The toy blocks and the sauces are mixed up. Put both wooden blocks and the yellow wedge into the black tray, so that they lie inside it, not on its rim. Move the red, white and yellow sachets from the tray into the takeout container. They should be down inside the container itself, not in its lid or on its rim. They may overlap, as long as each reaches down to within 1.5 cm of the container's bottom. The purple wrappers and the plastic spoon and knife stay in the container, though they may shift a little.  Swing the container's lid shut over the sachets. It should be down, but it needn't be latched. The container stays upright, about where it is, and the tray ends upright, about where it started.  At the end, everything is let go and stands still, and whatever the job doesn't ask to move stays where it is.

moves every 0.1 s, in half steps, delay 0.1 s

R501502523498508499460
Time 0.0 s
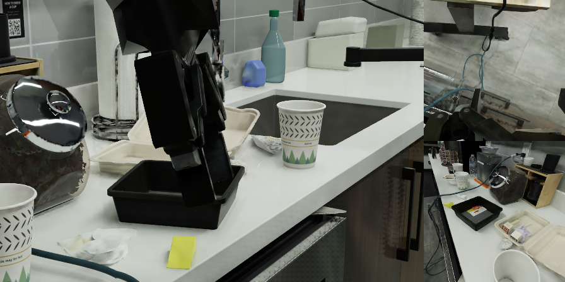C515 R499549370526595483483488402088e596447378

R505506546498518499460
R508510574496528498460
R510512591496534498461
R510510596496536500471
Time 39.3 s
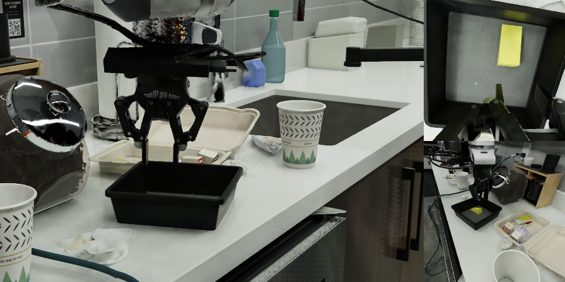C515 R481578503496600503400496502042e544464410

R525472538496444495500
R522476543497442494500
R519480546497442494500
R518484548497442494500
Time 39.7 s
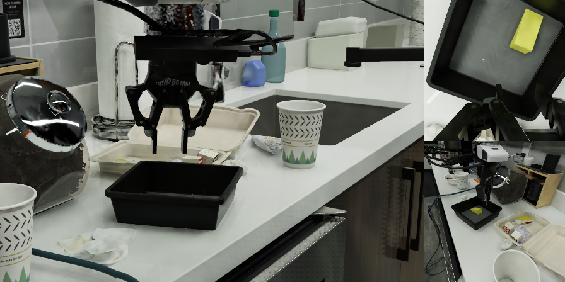C515 R484575509495600501404495474042e545465413

R518488548497444494500
R517490550497444494500
R518490552497444494500
R516494556496444495500
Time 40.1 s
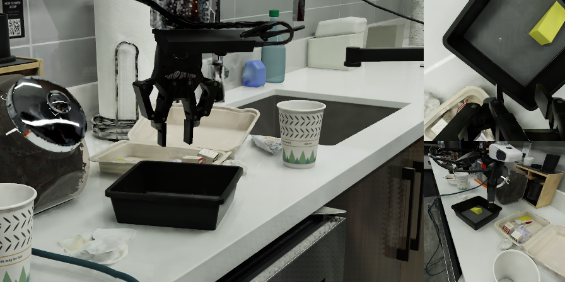C515 R486574517495600500415496448042e545468419

R517496559496444495500
R516500563497442496500
R516502563497442496500
R515504562497444496500
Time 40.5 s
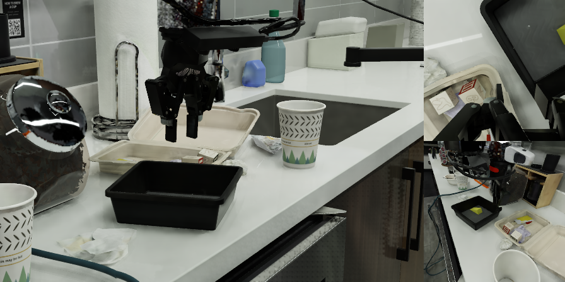C515 R489574526496600498434496425042e545473425

R514506559496448495500
R510502546496460495500
R508502540498466495500
R507498533498470495500
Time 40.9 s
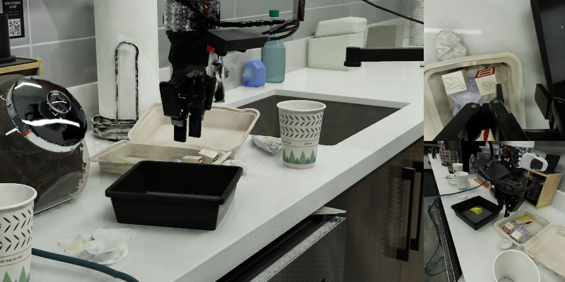C515 R490577533496600497452495412042e545478431

R506496528498472495500
R507494524498476495500
R508494523498480495500
R511494522498482495500
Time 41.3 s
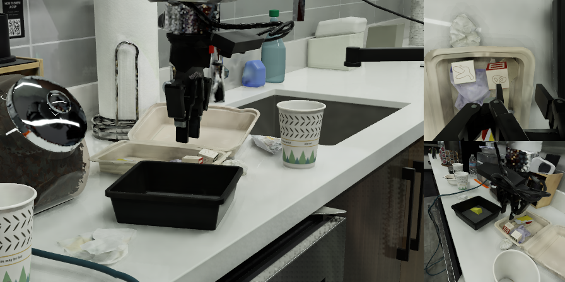C515 R490578537496600496463495407042e544482434

R512494520498482495500
R512494520499482493500
R510492515499486493500
R509490509499492493500
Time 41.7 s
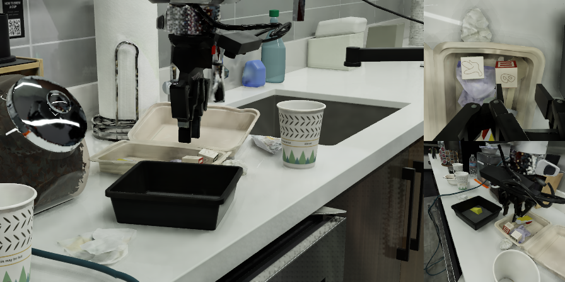C515 R491578540496600496470495405042e544485436

R509488505499496493500
R509488500499496493500
R509486500499498493500
R510488498499498493500
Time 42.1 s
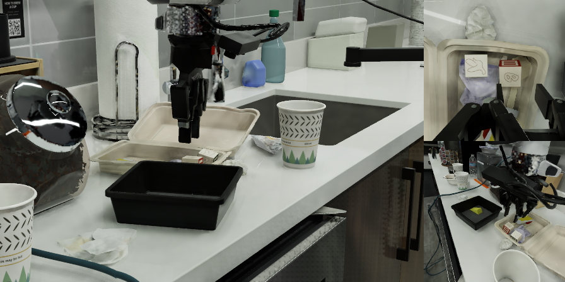C515 R491578540497600496472495404042e544486437

R507488499
R504494500
R503498499
hold
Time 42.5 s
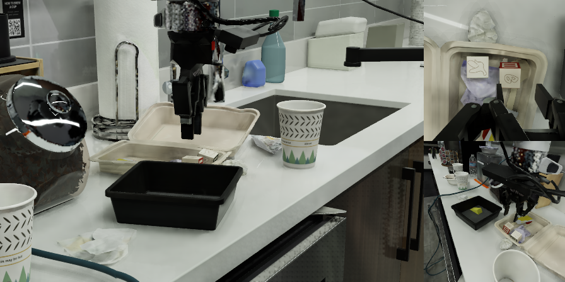C515 R492577540499600495473495404042e544486437

hold
hold
hold
hold
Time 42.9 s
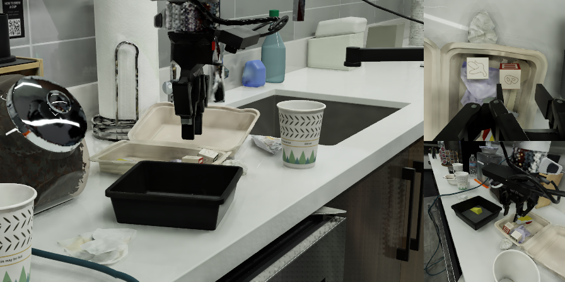C515 R492577540499600495472495404042e544486437

hold
hold
R501518503
R500538504500498500500
R500538504
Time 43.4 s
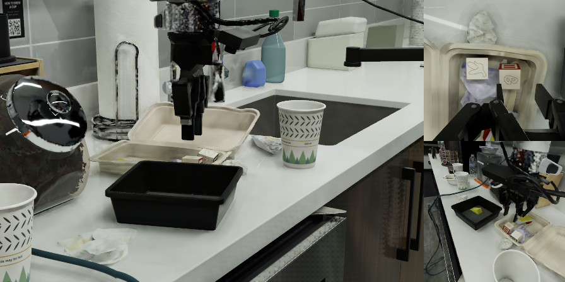C515 R492578540500600495472495404042e544486438

R499544506
R497542510
R496540512503496504500
R496534512504496505500
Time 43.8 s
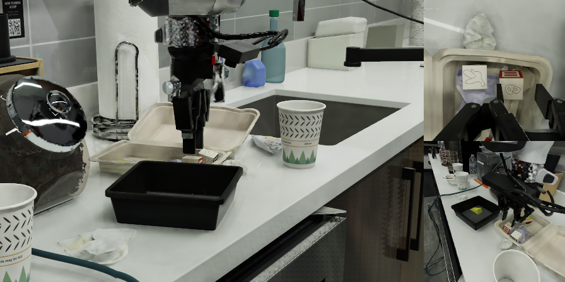C515 R493585539501600493472494404042e544489439

R496530512504496505500
R495524509504496505500
R496522507503496504500
R495522504503496504500
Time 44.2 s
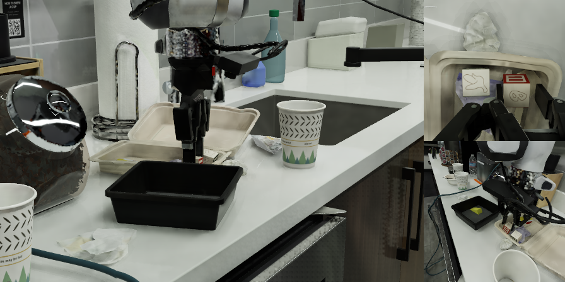C515 R492589540501600494472494404042e543490440

R494522506503496504500
R496518507504496505500
R496512507504496505500
R496508507504496505500
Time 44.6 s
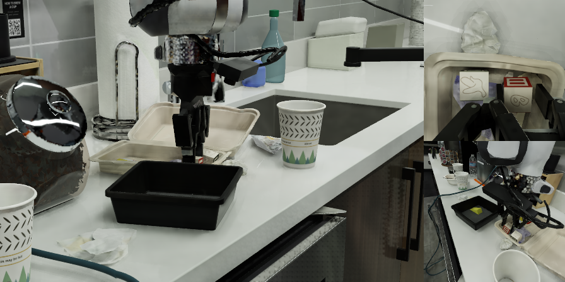C515 R492591540501600494472494404042e543491440

R497504505503496504500
R497504505503496504500
R497504505503496504500
R498504504503496504500
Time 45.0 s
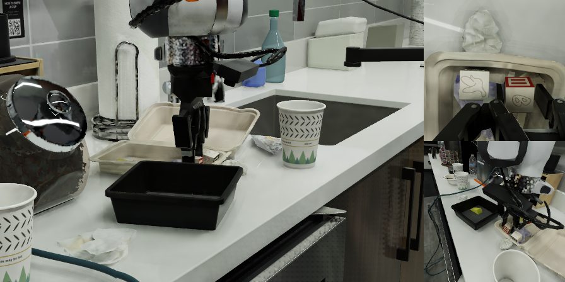C515 R492591541501600495472495404042e543492440

hold
hold
R498500495
R498498495
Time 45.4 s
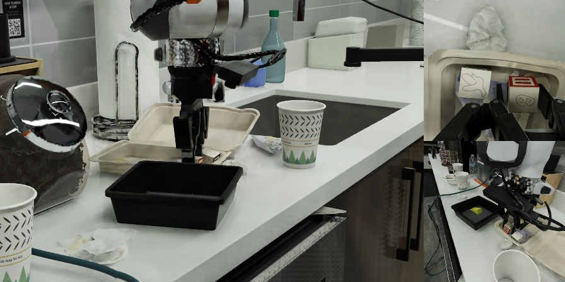C515 R492592541500600496474496404042e543492440

R500496496
R500496496
R502496496
R502496496
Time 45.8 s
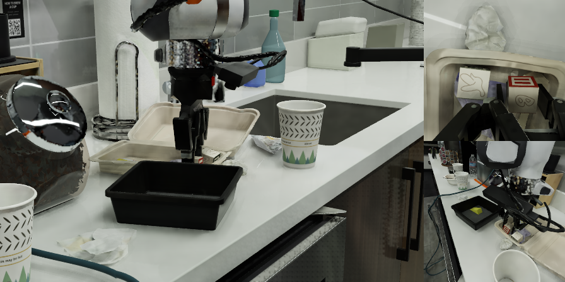C515 R492592541499600495474495404042e543492440

R501494498500500500460
R501494498500500500460
R501494498500500500462
R501496498500500500470
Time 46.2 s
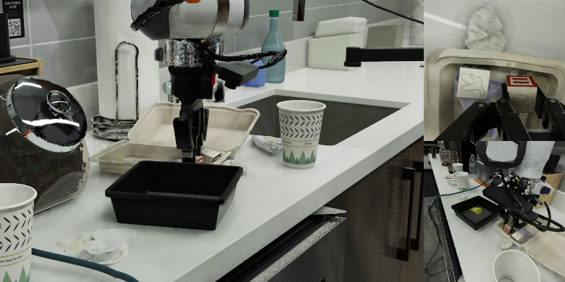C515 R492591541499600495474495404030e543491440

R501476498500500500470
R500456500500500500470
R500422500
R504398497
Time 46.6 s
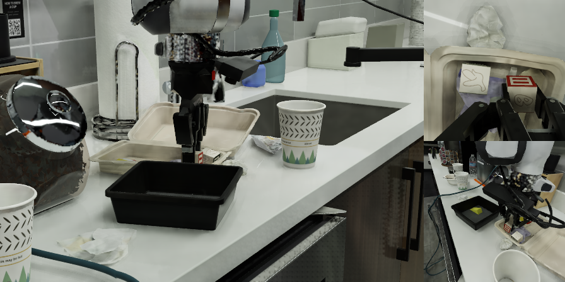C515 R491587541498600497474496404030e544489439

R506398497
R508408498
R511442501497500494490
R510474503497500494490
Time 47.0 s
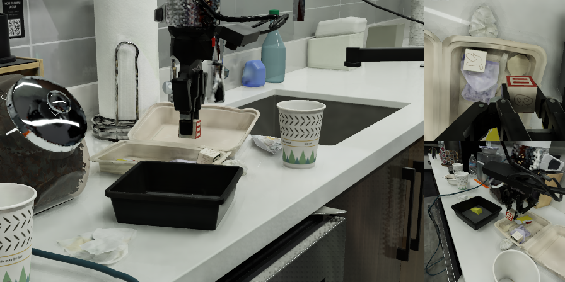C515 R491572540496600496474495404030e545484437

R511496506498500492490
R510506507499502493490
R510506507499502493490
R509506509499502493490
R507504508499502493490
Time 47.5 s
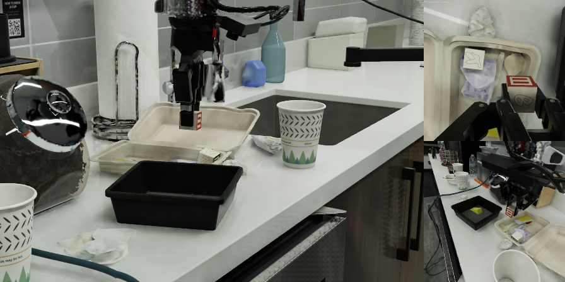C515 R492571540497600495474494404030e546484437

R503504511
R499502511
R498502508
R498500504
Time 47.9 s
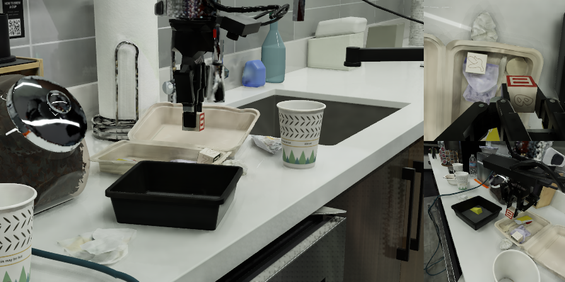C515 R492572541499600495474495404030e545485437

hold
hold
hold
hold
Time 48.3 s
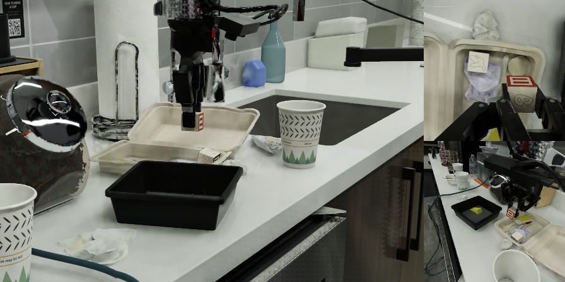C515 R492572541499600495473495404030e545485437

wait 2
R492498477502498501490
R484496458
R473494431504496500490
R466492410509496500490
R467490404511498501490
R470492394508498502490
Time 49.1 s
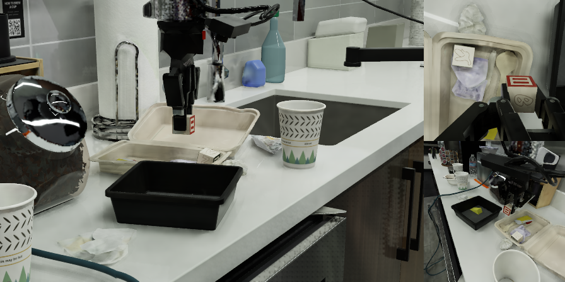C515 R486572533500600497475498403030e544481432

R477496390508498502490
R482502393508498502490
R484518397508498502490
R485534399507498504490
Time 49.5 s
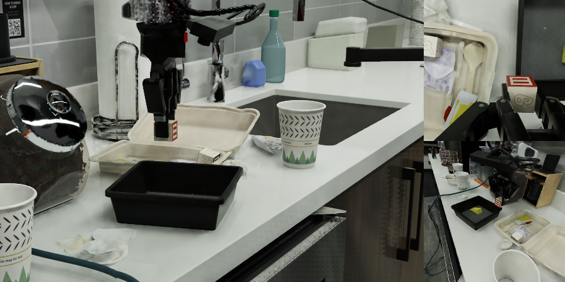C515 R480572520501600500476500403030e543473424

R491534418505498503490
R500546441
R504550462
R506542476504500505490
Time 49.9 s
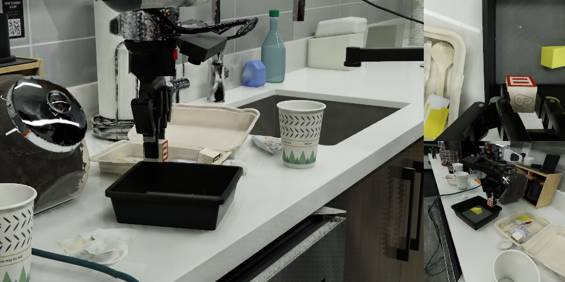C515 R478579511501600501477501403030e543470420

R507542483504500505490
R500540487
R497540489
R494536490
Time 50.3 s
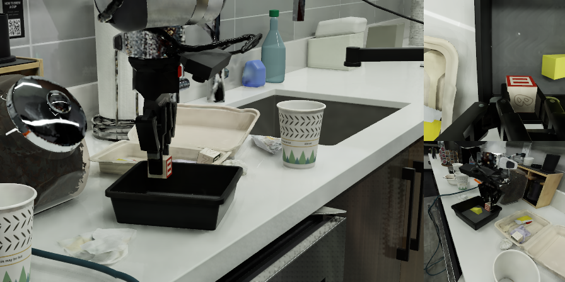C515 R480584510501600502476502403030e543470420

R493532492
R495530493
R494528494
R492528494
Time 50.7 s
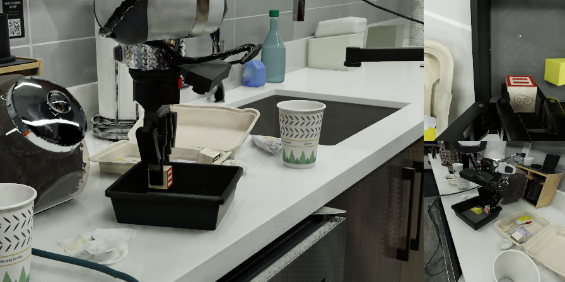C515 R480588510502600502477502403030e542471421

R492528494
R492524494
R492518494
R492512494502500505490
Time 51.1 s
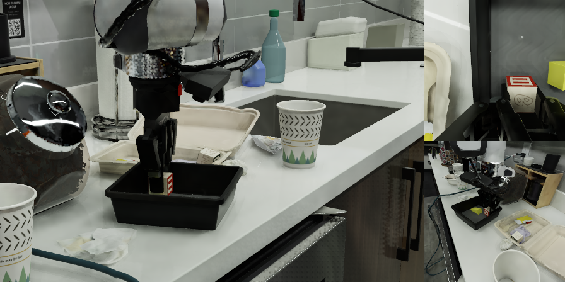C515 R480591510502600502477502403030e541472421

R492508494502500505490
R492508494502500505490
R495506493
R498504492
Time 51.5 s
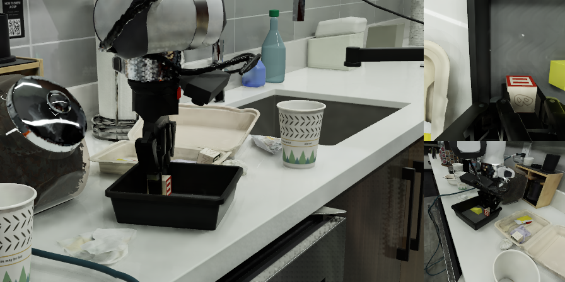C515 R479592510501600503477503403030e541472421

R500500496
R502498496
R501496498
R501494498
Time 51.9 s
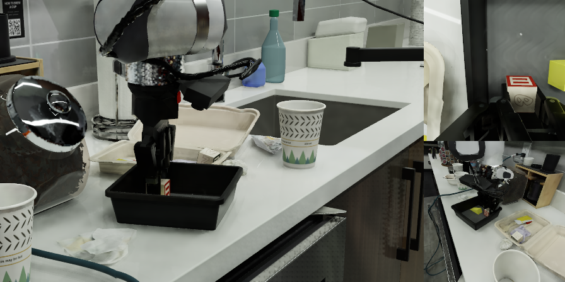C515 R479593510500600503476503403030e541472421

R501494498
R501494498
R502496496
R502498496
hold
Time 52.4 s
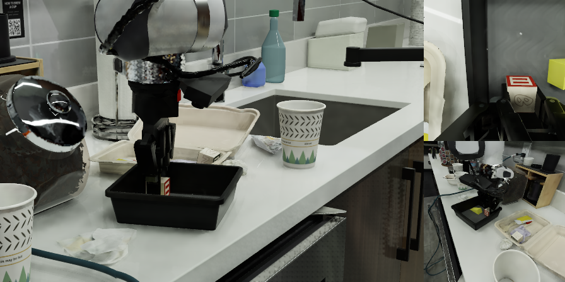C515 R479592509500600503476503403030e541472421

hold
hold
hold
R502500501500500500518
R500500500500500500518
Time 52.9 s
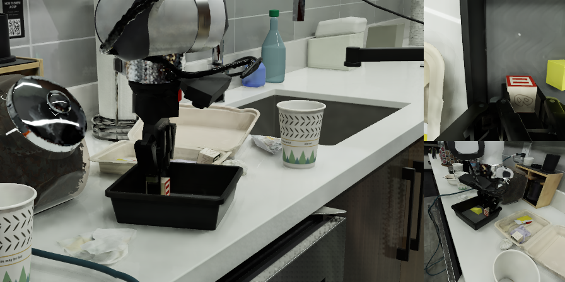C515 R479592509500600503476503403030e541472421

R500500500500500500518
R500500500500500500511
R500478500
R500456500
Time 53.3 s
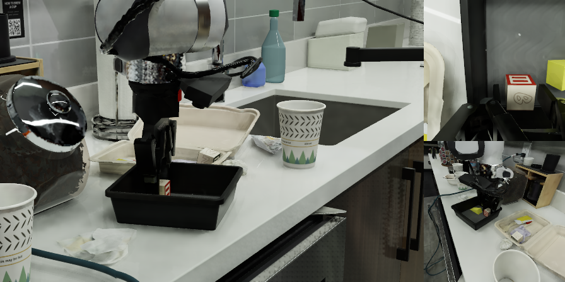C515 R479592509500600503476503403048e542471421

R505424507
R511398513
R525404538499504497500
R535422562500508496500
